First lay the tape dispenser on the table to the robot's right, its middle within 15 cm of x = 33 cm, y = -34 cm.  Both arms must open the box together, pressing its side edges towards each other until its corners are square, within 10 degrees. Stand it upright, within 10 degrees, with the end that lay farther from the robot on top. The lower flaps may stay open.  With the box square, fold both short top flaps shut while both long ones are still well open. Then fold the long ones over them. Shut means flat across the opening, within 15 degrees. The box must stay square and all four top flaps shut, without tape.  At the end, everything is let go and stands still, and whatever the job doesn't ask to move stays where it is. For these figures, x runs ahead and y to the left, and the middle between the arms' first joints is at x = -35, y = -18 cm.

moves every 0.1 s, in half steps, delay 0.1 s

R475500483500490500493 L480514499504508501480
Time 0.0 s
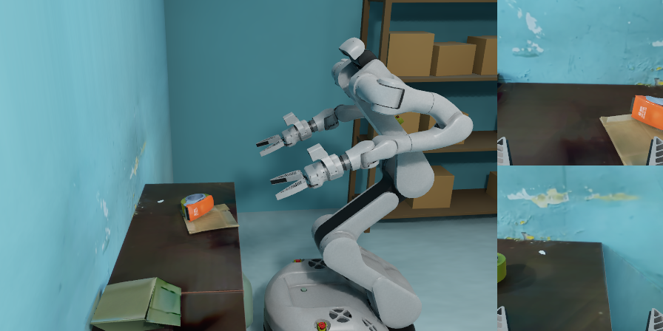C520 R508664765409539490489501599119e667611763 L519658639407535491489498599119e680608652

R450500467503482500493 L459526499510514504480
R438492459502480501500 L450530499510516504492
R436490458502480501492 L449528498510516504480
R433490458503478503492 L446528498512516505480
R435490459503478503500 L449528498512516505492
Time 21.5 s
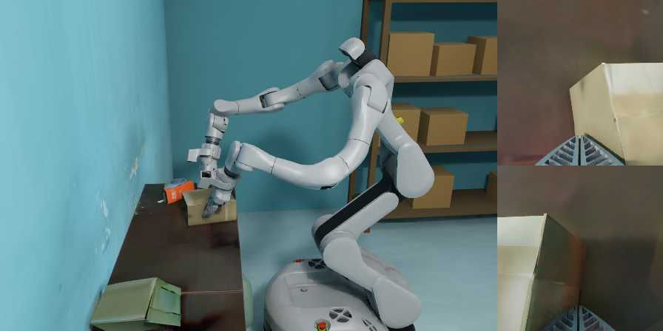C520 R445702706481587455464536586000e528622783 L454698667459586530488462592000e563628609

R497498492501506490500 L498512496498504487500e458442484
R499496486499504492500e482478484 L489506480496502489500
R499500492501504493500e485480492 L488502487498502493500
R487492494 L494498500500502494500
R489494491 L499498504e480464493
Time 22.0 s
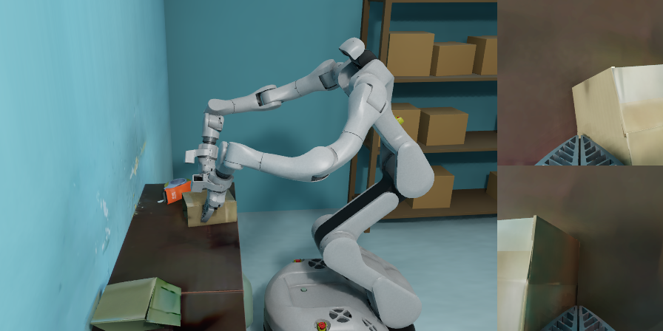C520 R446702704486589456470539587000e524618778 L454702664468590529486466593000e554619608

R495500490501502498500 L499496504498504496500e479458487
R498500487 L492486501
R501498487 L492482506
R504498490e496492507 L501486514
R504496490e496490510 L501488514e493470486
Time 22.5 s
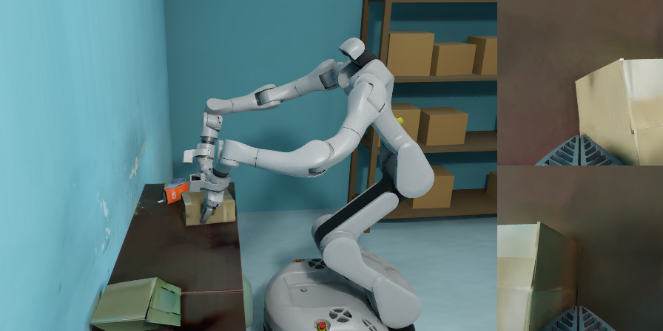C520 R445702703486589457472538588000e523617776 L453702663470592527486468594000e550613607

R494490492 L501490517e493470486
R495492488 L489478509
R498496490 L498486514
R498498493 L501492517
R498498493 L501494517
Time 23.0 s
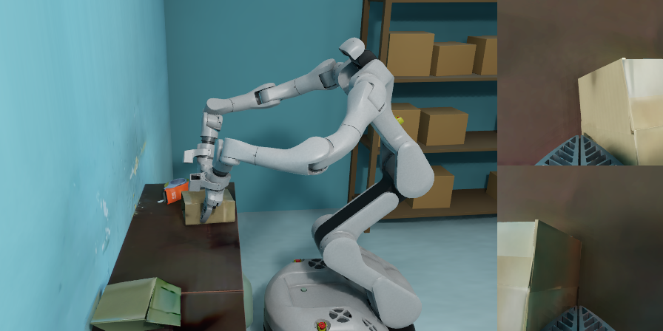C520 R446702702486589457472538588000e523616778 L453702663470592527486468594000e550609605

R498498493 L501494517
R498498493 L501494517
R498498493 L501494517
R497482492496500507500 L501476517502502507500
R497464492495500512500 L500460516501502511500
R502456491492502522500 L504452517500502521500
R502454491491502532500 L505448518496504531500e563500449
R512464495490502533500 L514460517495506533500e567496450
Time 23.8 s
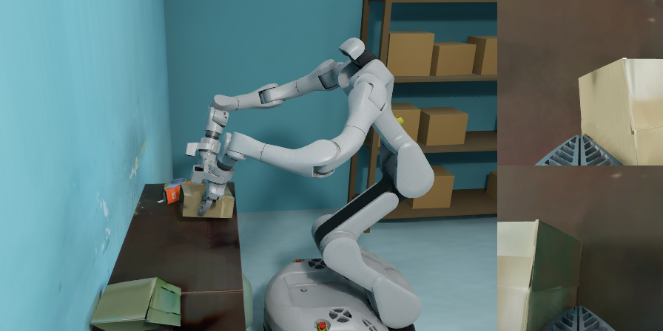C520 R444693702474585455467536587000e528619787 L451693663458588524490470595000e556611601

R512470495490502533500 L513462519497506534500
R517474496491502532500 L517468520497506534500
R520476496491502532500 L521474521498506533500
R520478496491502535500 L524478521496506531500
R522478496491502535500 L524480521496506531500
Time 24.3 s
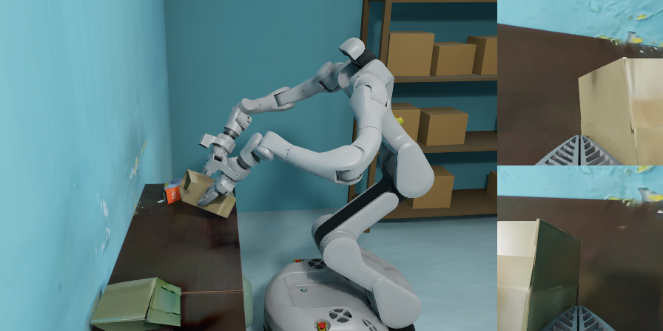C520 R444683702448570450458529586000e544626805 L451683663432571520502475597000e573611592

R525480495491504532500 L524482521496508531500
R525480495491504532500 L525482520498508533500
R527482494491502532500 L527486521498508533500
R529488494491502532500e575532515 L528490519498506530500
R529490494492502533500e574536503 L528494519498506530500
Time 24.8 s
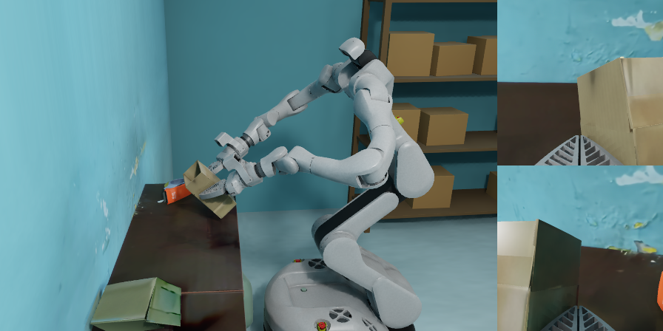C520 R447676703427546449452519586000e561631814 L453675664413546519513484598000e586614589

R532494494491502532500 L525494520498506533500
R533496492491502532500 L524498515499506531500
R531496492492502533500 L524500515499506531500
R529496491492502533500 L522502514499506531500
R526498491492500533500 L519504514499506531500
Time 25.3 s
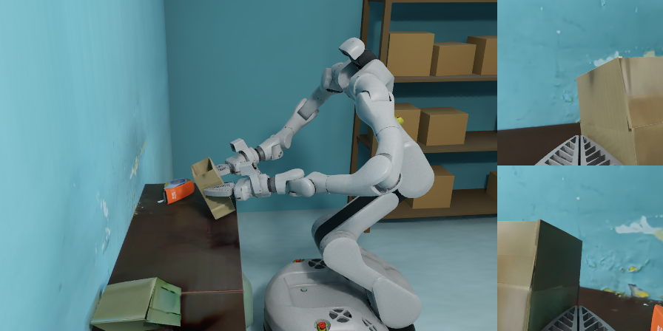C520 R452673704415518451451506587000e575640812 L457672665404518521521494598000e594622591

R526498491491500535500 L518504513499504534500
R526498488491500535500 L516506512499504534500e516572551
R526502488492500533500 L516508512498504533500
R523504488494498534500 L516510512499502534500
R519508490496498526500 L511514512500502524500
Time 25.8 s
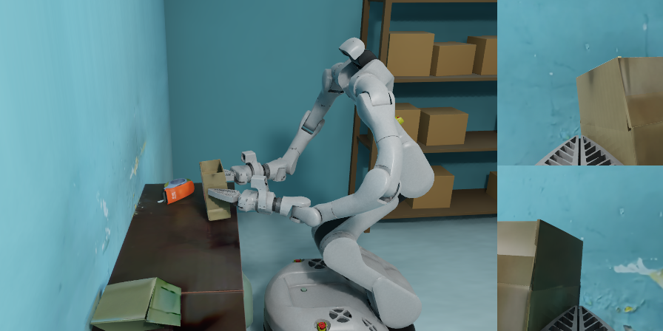C520 R455673705413488452452495588000e582649801 L461672666404488524524505597000e596636602

R515508489497498516500e507524443 L502510510501502514500
R512502486497498513500e504520450 L499506510501502511500
R515506486496498507500 L501504511501502508500
R512504486 L501504511
R511502488 L501506511
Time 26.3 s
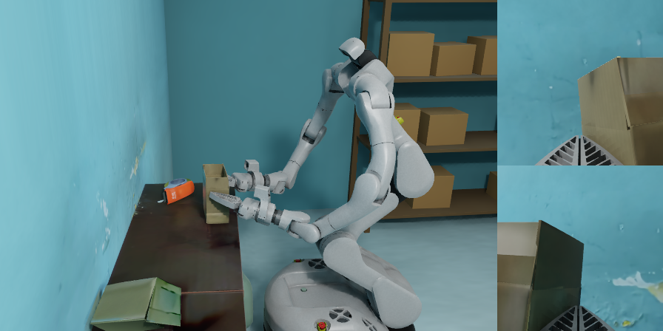C520 R457676705415477453454491588000e582654789 L462675666406476524523508597000e592644612

R511502488 L501508511
R510498485 L502504510
R510496485 L501502508
R512496486 L501502508
R512494486 L502502510
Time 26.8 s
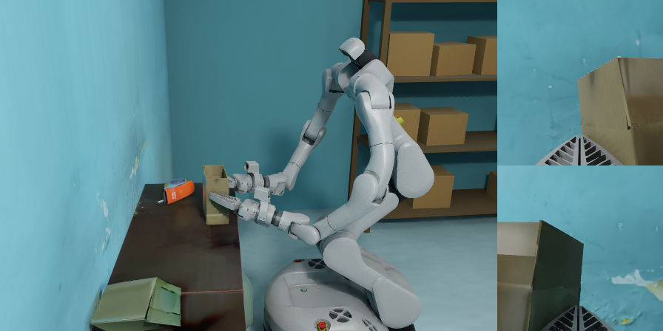C520 R456677705415477453454491588000e582655787 L462676666406476524523508597000e591645613

R512494484 L502502510
R512494484 L502502510
R512494486 L502502510
R512494486 L502502510
R517496486 L496502507
R523496486 L491502508
R520498499 L494500498
R513500509 L501500487
R510496516500496494500 L504498477501502493500
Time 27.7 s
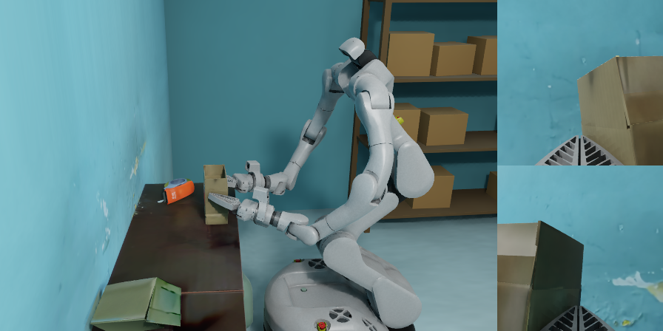C520 R458676706415476452453491588000e583654790 L461676666406476525524508597000e591644612

R504494522501496487500 L504494474502502486500
R508494512504494474500 L505492488504504474500
R509490505503494466500 L505490497506506466500
R511486499503492463500 L510488504504508461500
R510486501503492463500 L510488504504508461500
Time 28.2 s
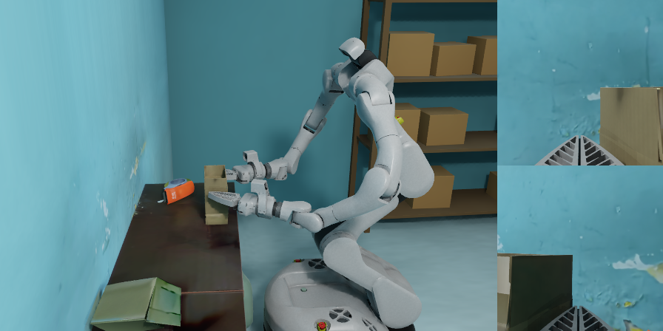C520 R458673709414494449449501586000e584646806 L461673662404493527528498596000e596632598

R510482501505490464500 L510488506504510461500
R506478500506490466500 L510488506503510463500
R504476498505492467500e476446546 L512486508503510463500e502404462
R504474498505492467500e473450534 L509482508503510463500e501408472
R510482498505492464500 L519498514504510461500
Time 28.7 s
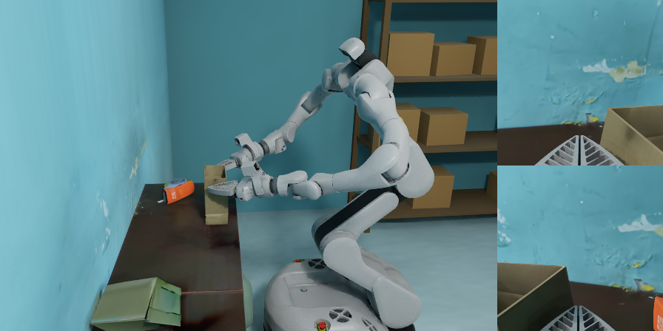C520 R458669709421524444447518583000e578631822 L461667661409523534530482594000e596607585

R506480500503492466500 L516496512504510461500
R499474502505492467500 L509484508503510463500
R497472500505492467500 L508478507503510466500
R495470503504492469500e445484490 L508476507503510466500e498494499
R491472508504494469500e442494478 L503476503505510464500e492530501
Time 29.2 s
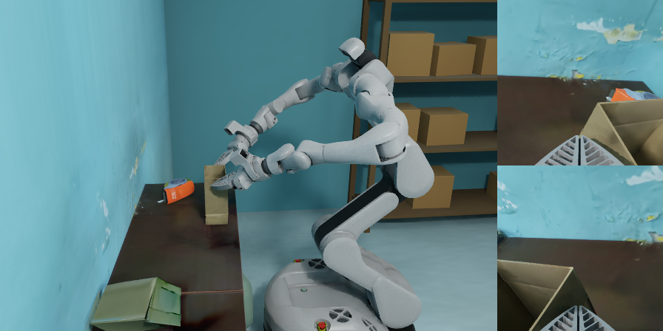C520 R461665708438550439450534579000e567620825 L464664663424550543528466590000e593589582

R497484503505494464500 L513494506509508460500
R492474501505494467500 L500472506506508466500
R486474501503498484500 L493470502502506483500
R486484501 L487472502e486514504
L499494504e500514503
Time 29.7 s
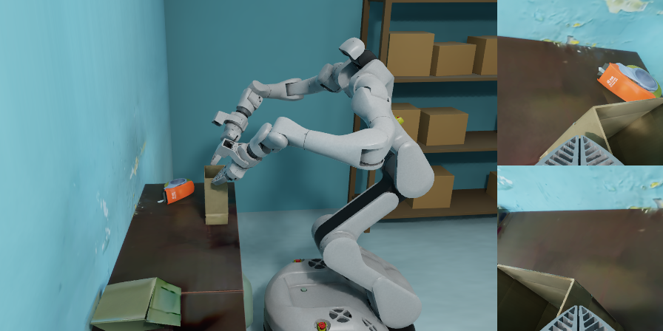C520 R460661708455565439457544579000e553618820 L465661663442566549523456587000e586594583

R500504503 L505504504
R500504503 L504504501
R500504503 L504504501
L504502501
hold
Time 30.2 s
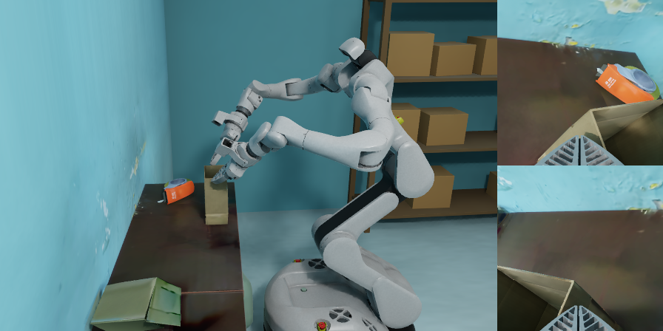C520 R460661709455565439457544579000e553618820 L465661664443566549523456587000e586595583

hold
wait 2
R503502484 L499502520
R505504467500504500500 L496504539500504500500
R504500456 L493500550
R502500452 L489498543
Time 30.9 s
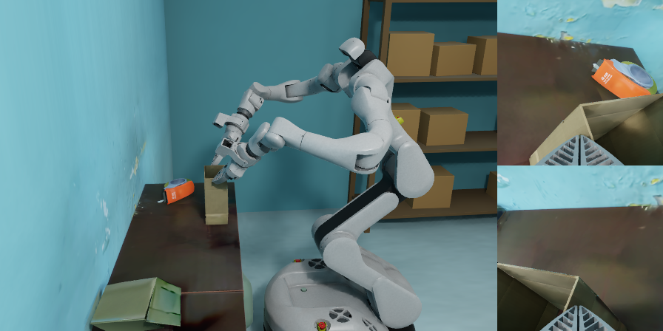C520 R461663705454566440458543580000e552620818 L465663668444566550524456586000e584598584

R501508456 L491508540e484536512
R498514463 L493514539e487536512
R494522476 L499526528
R495528485 L500532518
R498520493 L498520509
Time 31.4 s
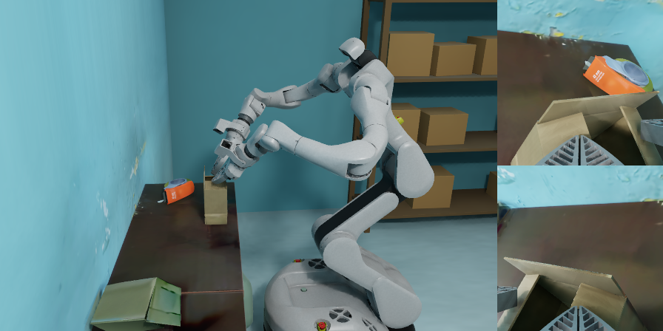C520 R462667697454566440458543580000e550625812 L464667676444566550525456586000e580605587

R500508497 L497508503
R504472498 L494476498
R510442501 L494448498
R520422501 L486430498
R536424502 L479428500
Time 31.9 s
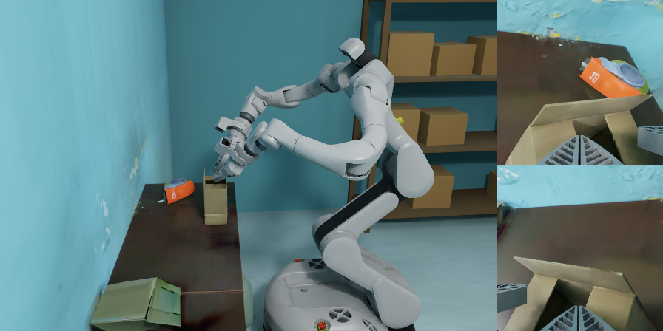C520 R465662696455566440459544580000e550625812 L464662677444566550524455586000e579605587

R520452501 L484454500
R499480502 L491482498
R494492500
R494492500
R494492500
R494494500
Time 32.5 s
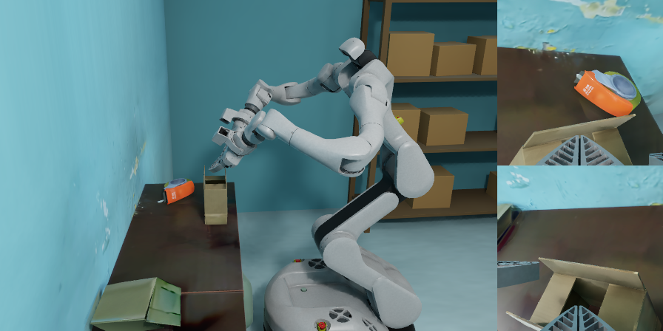C520 R469655696454566440458544580000e549622814 L462655678444566550525456586000e576602587

R496494499
R497496500
hold
hold
hold
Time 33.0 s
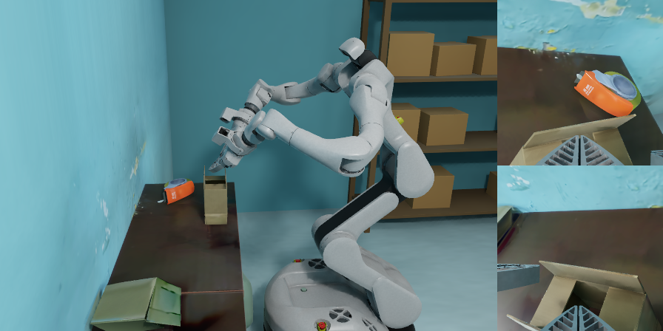C520 R468654696454565440458544580000e549622814 L462655677444566550525456586000e575602587

R522498487 L475496513
R544496477500502500500 L452492525500502500500
R559500469 L438480531
R561504466498502499500 L436478531502504504500
R549518471e509504502 L448496529
R537532476e507502504 L462514525
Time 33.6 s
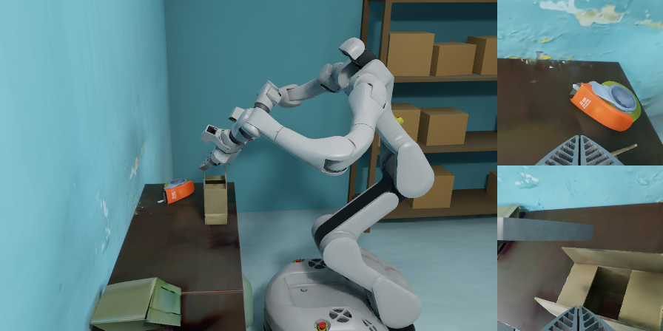C520 R479654690453565441460544580000e551625813 L450655683445566551526456586000e565604592

R511530488 L481532518
R502538491 L492538515
R487532494 L515528508
R470518495 L533510505
R463510497e477488493 L537500503
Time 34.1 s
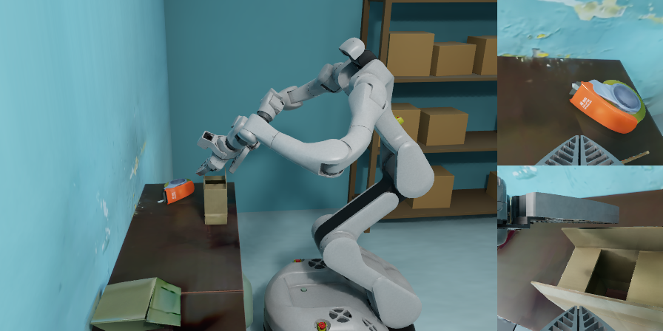C520 R479661688452565441460544580000e552626813 L449661686445566552527456585000e563608595

R463508497e477484496 L538502502
R455504506 L537508498
R459508507 L529510494
R480512504 L518506497e517510496
R488512505 L513508498e514512499
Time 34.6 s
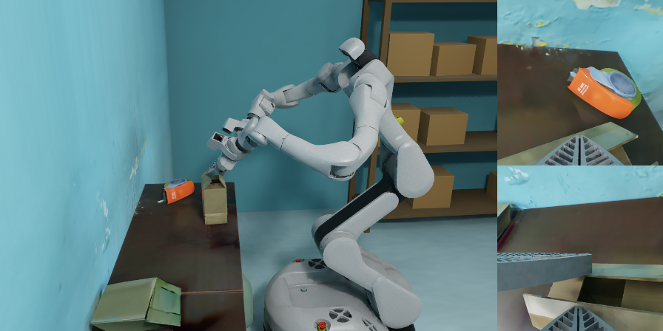C520 R470663688452565440460545580000e548624812 L457662685444566551527456586000e569608591

R490516505 L517516499
R489518506 L515516495
R493514505 L510510495
R499512504 L503508497
R500514503e498492506 L500508497
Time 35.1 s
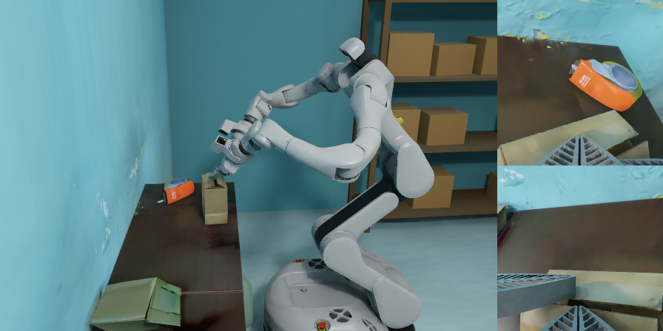C520 R467665689452564440460545580000e548624812 L460665684445566552527455585000e573610591

R500516503e498492506 L500508497
R493508505 L498508496
R496510502 L497506497
R499510502 L497504497
R502508501 L497502497
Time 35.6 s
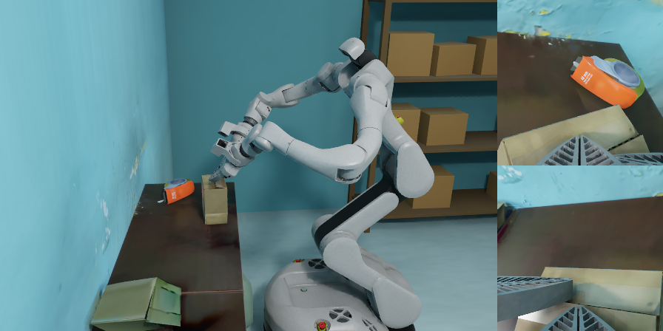C520 R466667690452565440460544580000e548623812 L461667684445566552527455585000e573610591

R502508501 L497500497
R502508501 L496498499
R503508500 L496498499
R504508501 L496498499
R503506500
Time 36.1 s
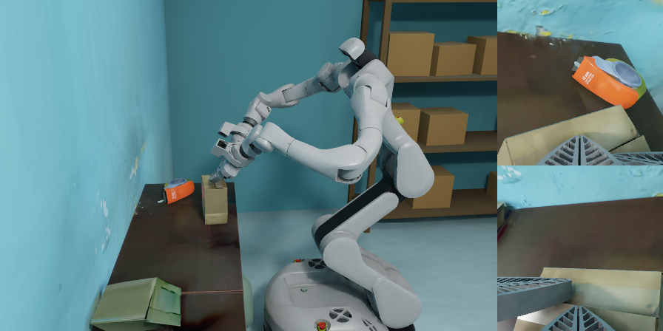C520 R466667690452565440460544580000e548624812 L460668684445566552527455585000e574610591

R502504501
hold
hold
hold
R502480501501500498514 L501480498500500500514
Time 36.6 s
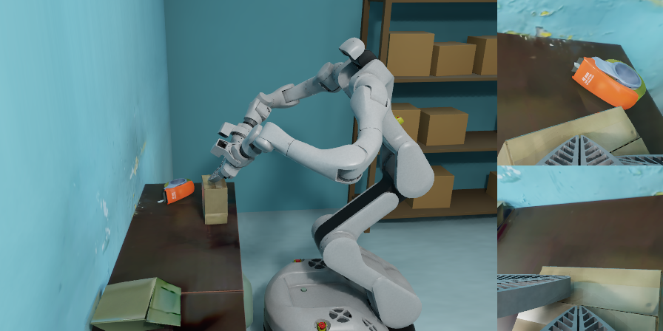C520 R466668690452565440460544580000e548623813 L460668684445565552527455585000e574610590

R502460504501500498506 L503460497500500500506
R499440526500498503513 L514448481497498500513
R500438545500496503510 L526446464496494499509
R503440558504494501524 L534450452496492499524
R503440564504494501519 L538454448496492499519
